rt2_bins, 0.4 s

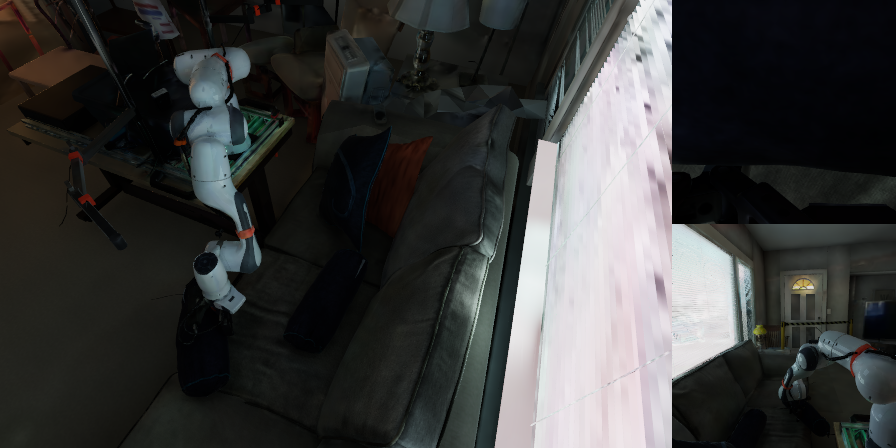R 340 -596 213, 4 -8 -100, -62 78 -9, 88. Camera 914 -950 1449, -27 58 -77, 91 42 0

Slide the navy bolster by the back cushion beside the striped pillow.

0 138 137 167 128 128 127 0
